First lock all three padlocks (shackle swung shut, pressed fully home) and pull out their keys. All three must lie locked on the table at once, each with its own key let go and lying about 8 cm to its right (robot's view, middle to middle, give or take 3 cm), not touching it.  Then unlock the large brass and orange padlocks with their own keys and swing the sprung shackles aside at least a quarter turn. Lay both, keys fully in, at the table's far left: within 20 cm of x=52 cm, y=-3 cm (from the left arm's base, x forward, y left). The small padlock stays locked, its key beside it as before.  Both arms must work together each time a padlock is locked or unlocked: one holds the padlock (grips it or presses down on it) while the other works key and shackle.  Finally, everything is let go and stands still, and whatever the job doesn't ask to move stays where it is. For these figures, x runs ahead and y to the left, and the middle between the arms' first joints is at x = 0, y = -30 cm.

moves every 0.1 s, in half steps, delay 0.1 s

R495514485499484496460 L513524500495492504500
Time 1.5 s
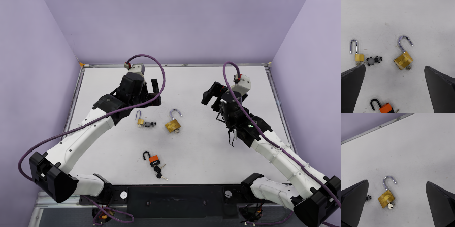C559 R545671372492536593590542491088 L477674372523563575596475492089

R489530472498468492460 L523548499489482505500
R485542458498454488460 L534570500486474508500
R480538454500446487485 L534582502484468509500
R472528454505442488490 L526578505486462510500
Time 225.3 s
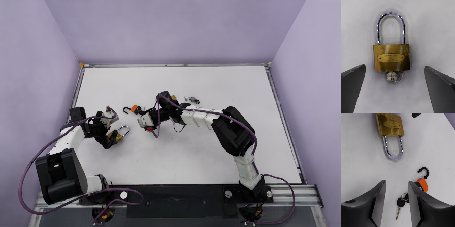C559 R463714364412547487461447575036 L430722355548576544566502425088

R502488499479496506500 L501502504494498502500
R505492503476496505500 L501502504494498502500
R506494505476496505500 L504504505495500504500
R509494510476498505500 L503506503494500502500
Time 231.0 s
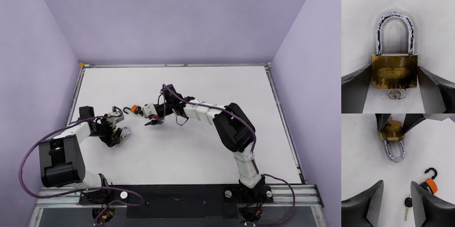C559 R466712365411540477461462584043 L432731357546581537566496425067

R503502495 L549432539515546460490
R503502495 L555446536513550454490
R503502497 L544456522512540463490
R503504497 L546454520512536463490
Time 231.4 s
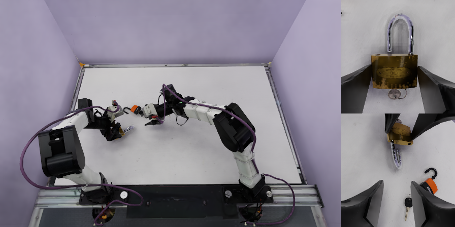C559 R466712365411540477461462584043 L436726362562574529551490415067

R503504495 L543450518514534462490
R503504495 L543448525513532461490
R503502497 L535452521511524467490
R502498499 L535452512509522468490
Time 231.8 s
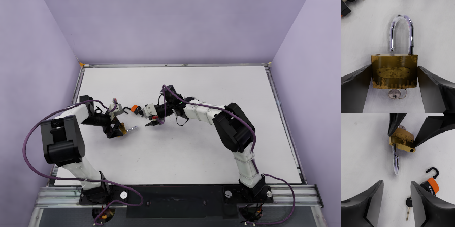C559 R466713364411540477461462584043 L440726365572567520537488408067

R500494500 L534450511509520468490
R500494500 L536450516509520466490
R502494499 L538452516509520466490
R502496499 L539452513507520467490
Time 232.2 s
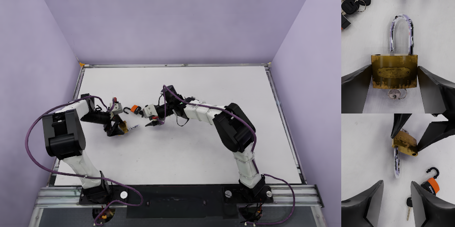C559 R467713364411540477461462584043 L442725367577562514528487405067

L536450510505516469490
L531452505505510474490
L528452502503504476490
L525454501502502479490
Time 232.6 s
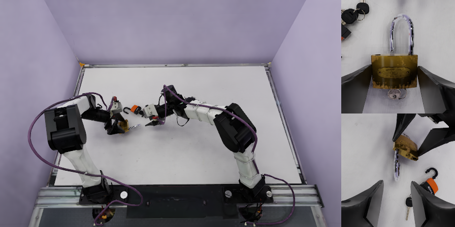C559 R467712364411539477461461584043 L443725368581558509520488403067

L524454503502500479490
L523454506502500479490
L521458506502498479490
L518466503501498483490
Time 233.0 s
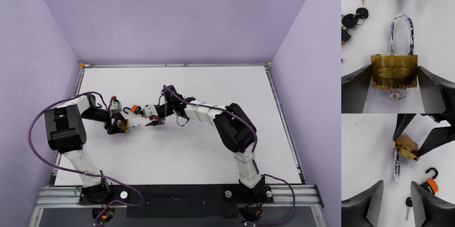C559 R467712364411539477461461584043 L444722368583555509519488403067

L514478498498498486490
L510488497498498492490
L504492499
hold
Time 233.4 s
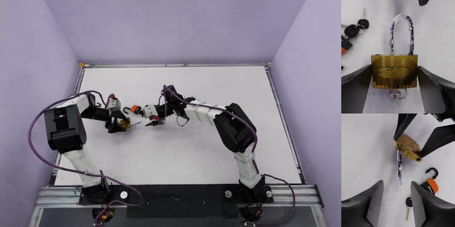C559 R467712364411540477461461584043 L446719368586550509519486403067

hold
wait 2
R490502503504500501500
R478504504509500502500
R470504503509500503500
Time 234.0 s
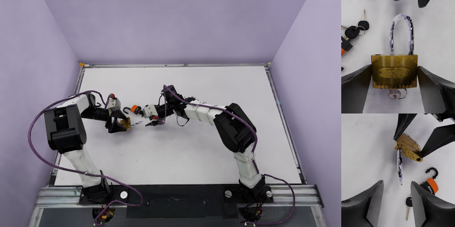C559 R467712364411540478462461584043 L446719368586549509519486403067

R463506501509498503500
R459512496507498502500
R461516495
R462518499
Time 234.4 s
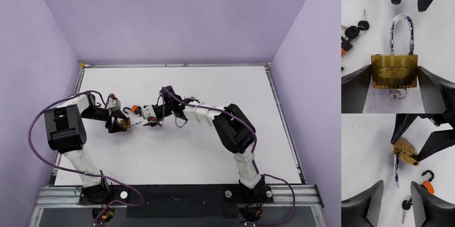C559 R464712364410539479462457582043 L446719368586549509519486403067

R465520500498498501500
R466518500
R468518497
R471518494
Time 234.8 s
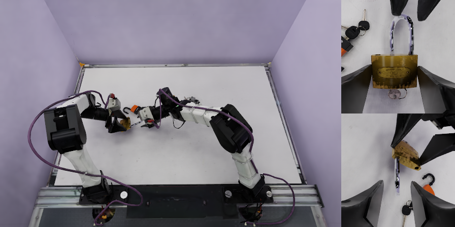C559 R461713363411540479462457582043 L446719368586549510519486403067

R474514495
R477512499
R480514502
R482514503
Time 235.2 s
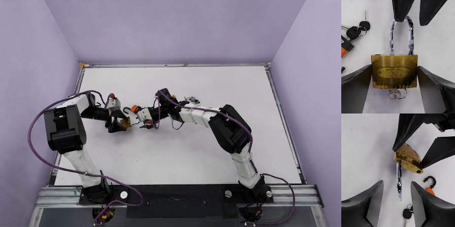C559 R460713362411539479461457582043 L446718368586549510519487403067

R482514503
R486512502
R491506498
R496498499
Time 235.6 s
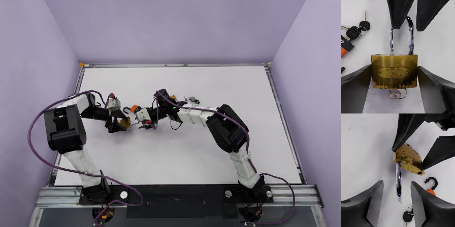C559 R458716363411539478461458582043 L446718368586549510519487403067

R496494501
R499496502
hold
hold
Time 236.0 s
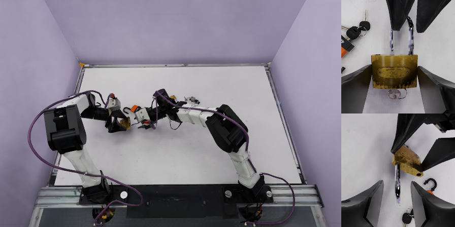C559 R458715363411539478461457582043 L446718368586549510519487403067

hold
R502502499499498498460
R502502499499498498460
R502502499499498498468
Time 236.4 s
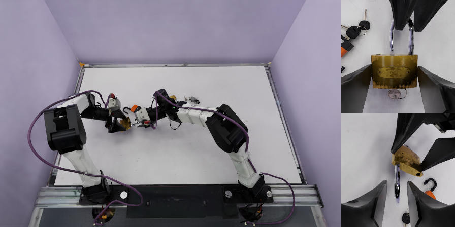C559 R458715363411539478461457582020 L446719368586550510519487403067

R502502499499498498493
R502502499500498500493
R502502499502500499493
R502502499471512492493
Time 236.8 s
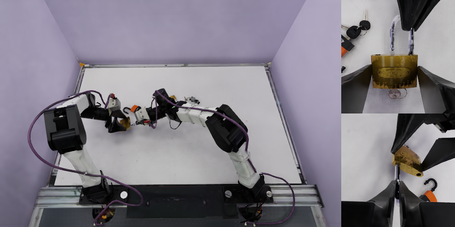C559 R458715363411539478461458582008 L446719368586550510519487403067

R502502499441524484493
R502502499414536478493
R504502499398542474493
R503500497392546474493
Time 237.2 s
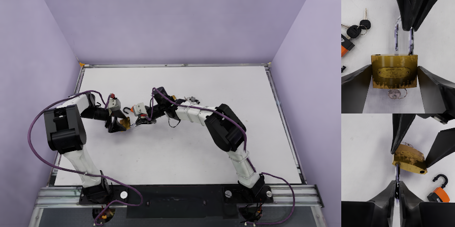C559 R457715363411540477467480592008 L446719369586550510519488403067

R505500494388548473493
R505500494385548472493
R505500494383548470493 L503498497
R504498493412536478493 L503498497
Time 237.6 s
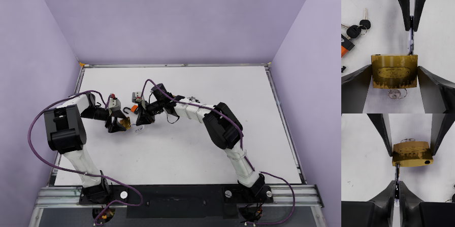C559 R457716363411539477488529595008 L446719368586551510518488402067

R504498493441524484493 L504498499
R504498493466514491493
R503498495480508496493
R503498495487504498493
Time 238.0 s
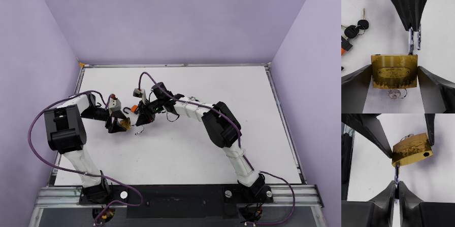C559 R458716363411539477502554584008 L446719368586551509518487403067

R501498496491502498493 L501498504
R501498498494502500493
R501498498 L501498504
hold
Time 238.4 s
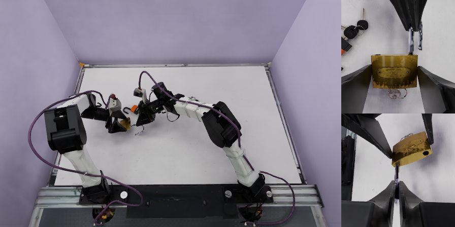C559 R458716362411539477504558582008 L447719368586550509518487403067

hold
hold
hold
hold
hold
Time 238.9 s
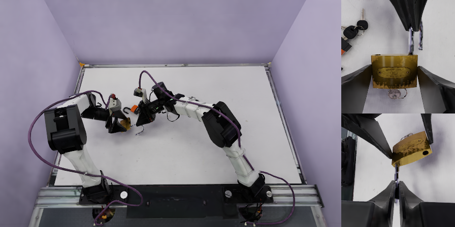C559 R458716362411539477505558581008 L447719368586550509518486403067

hold
hold
hold
hold
R501498496
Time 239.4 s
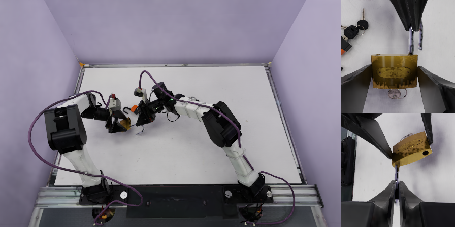C559 R458716363411539477504558581008 L447719368586550509518486403067

R501498496
R501498496
R500498494
R501498496
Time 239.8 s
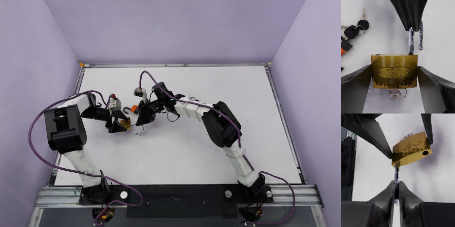C559 R458716363411538477504558582008 L447719368586550509518486403067

R501498496
R501500496
R502500493499498498523
R503502489499496498523
R522494491499494498520
R542486500501494498500 L497502497
R556472519504500499500 L496504495
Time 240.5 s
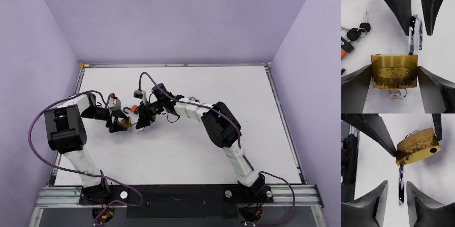C559 R459717360412539473502560580030 L447718369587549510519487403067

R561454536507506502500 L496504495
R558452541511512503520 L481486514498494509490
R553458532513514500520 L466468533496486514490
R549472517511512497515 L450452550496478520490
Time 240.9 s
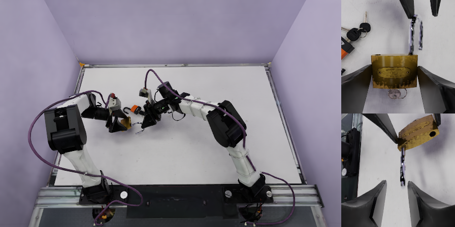C559 R466714361412539474503560580041 L447718369587549510519486403067

R534482515511510497500 L451456546498480520490
R532486517513512496500 L443460546494476523490
R537490520513514494500 L438468546488472524490
R544490520515516493500 L431466556486468529490
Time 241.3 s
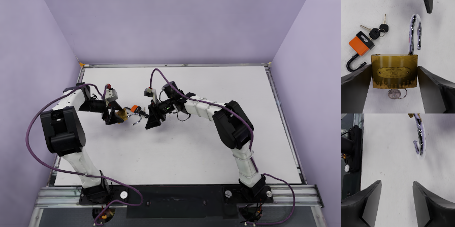C559 R471713359412540475505560580049 L442710376583553519529489405067

R547484525519518494500 L421476570488464531490
R550482529521520494500 L415492573487460533490
R547482532521520494500 L420510566486462531490
R543484533521518494500 L418540568484462532490
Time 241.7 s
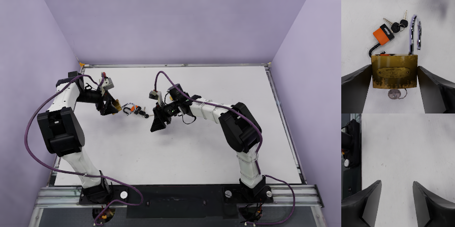C559 R478712356413544479510559580049 L435703385574561528543489410067

R543486533519518494500 L414562576486462531490
R545490530519518492500 L410576583489462533490
R548492527519520492500 L407580586494462535490
R546490528519520492500 L406578591498462536490
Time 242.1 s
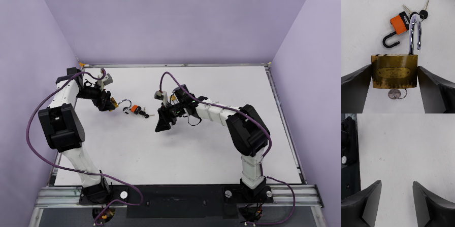C559 R483712356413547484515556582049 L428709391565569532555486418067

R548490527519518492500 L407574593501462537490
R535488533517516495500 L419554579503470532490
R541490532519518492500 L422556582506476527490
R550494527518518490500 L425560585507480525490
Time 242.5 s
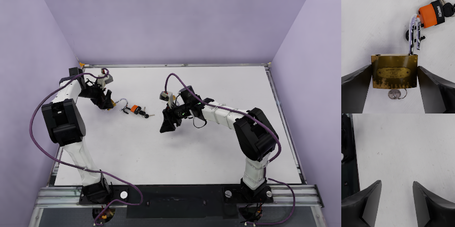C559 R489711355414549490520553582049 L421718398554576536566488426067

R547496525516518491500 L433552576509484522490
R554492528518518490500 L432562579508486521490
R558492526517520489500 L433564576508488519490
R568498519517522487500 L434556580508490519490
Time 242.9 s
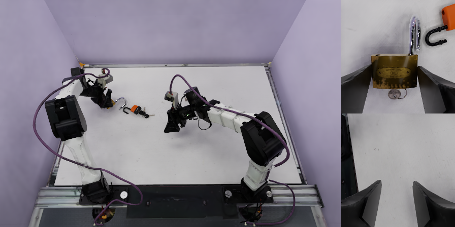C559 R494710354414551495525549583049 L417725405551578537569489428067

R572496518517524487500 L437554575508490519490
R574496517516524485500 L444544558507492517490
R575498519516524485500 L448532549507492517490
R576502517516522483500 L451522540507492517490
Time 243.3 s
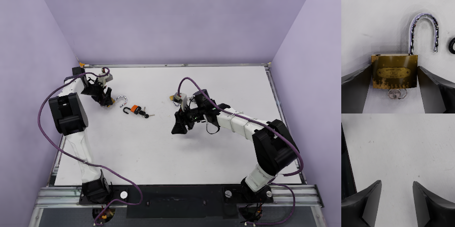C559 R503708353416554504533544584049 L414731412551578538569490429067

R578504516514522483500 L453516533507492517490
R577504514513522481500 L458516527505492517490
R577504514513524481500 L459516525505492517490
R577506512513524481500 L459516525505492517490
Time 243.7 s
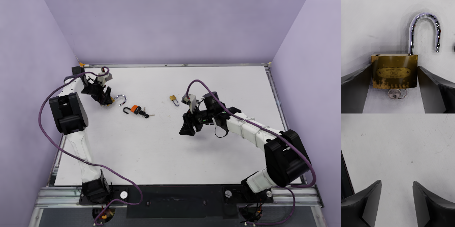C559 R512707352419557513540539583049 L413732414550577538570490429067

R579506512513524481500 L459516525505492517490
R581506511511522482500 L461516524505494515523
R581506511511522482500 L468512518504494513523
R580508509511522482500 L478508511503496510522
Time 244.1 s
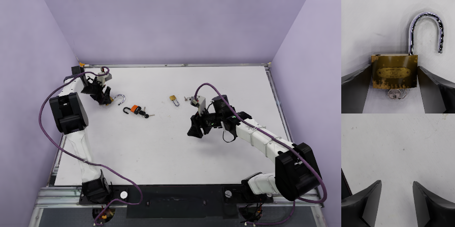C559 R522707351423560522548533581049 L410732416547579541571494430077

R579510508511522480500 L489510499500498506500
R579508506511522480500 L497500489
R576508509509522481500 L498486486
R564510510507518483500 L499482484
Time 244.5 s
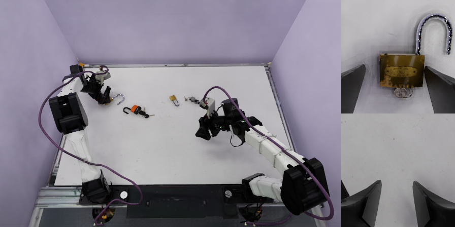C559 R531706349427562530555527579049 L408732418543579544572499431089

R553512511506516484500 L497472482
R545514510504514484500 L497464482
R543512510502512487500 L496458480498500501500
R539508511502512487500 L499454482
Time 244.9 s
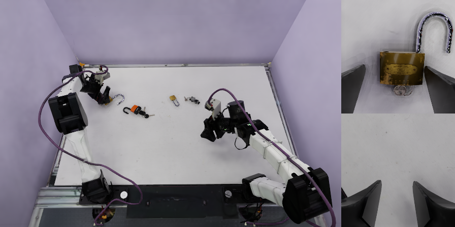C559 R536706349430563534559524577049 L407731418543580543573498431089

R538508514503512489500 L499452482
R535508512503512489500 L502448480502502499500
R535508512505512488500 L502446480
R535508512503512489500 L503446482
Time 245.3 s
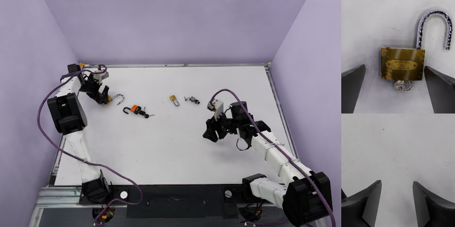C559 R538706348432564536561522576049 L406730417542580543573498432089

R531510514503510489500 L505456482
R527510515501510489500 L509464481
R523510514501510489500 L509470483
R521510515501510489500 L510470484
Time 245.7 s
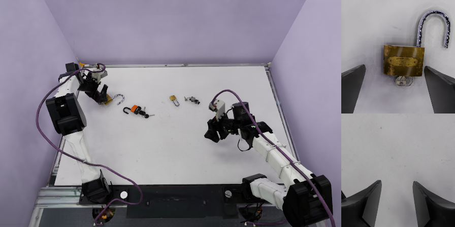C559 R540706348433564537562521576049 L405727417541580544574499433089

R521510515502508491500 L510470484
R522508516502510491500 L510468484
R519508513502508491500 L509470487
R513506509500506494500 L508478491
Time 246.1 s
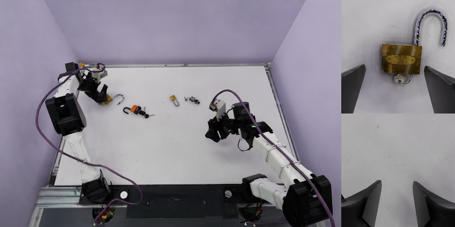C559 R541706349435565539564519574049 L405725416542580544573499432089

R506504507 L507490496
R503502503 L506504498
L506508498
R498496501 L504508501
